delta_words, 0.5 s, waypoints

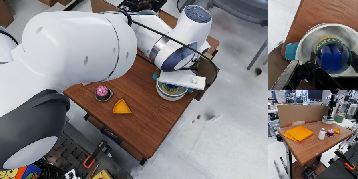R 147 734 396, -3 100 -1, -98 -2 19, 64. Camera 792, 0 90 44, 100 0 0

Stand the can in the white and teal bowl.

R right 4 down 4 away 3 tipright 1 close 40
